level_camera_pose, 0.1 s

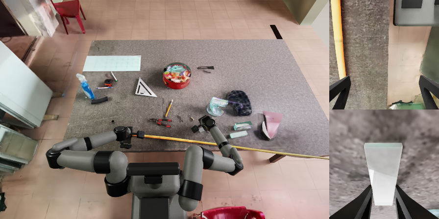R 321 1242 636, 28 95 13, -44 0 90, 28. L -222 1117 468, -1 100 -2, 2 -2 -100, 89. Camera 1256, 1 84 53, 100 -1 0
R580811409528595513456500590028 L444779367499600498502498400089

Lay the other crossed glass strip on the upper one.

R581806408528595513456501590000 L444779366499600498503498400089
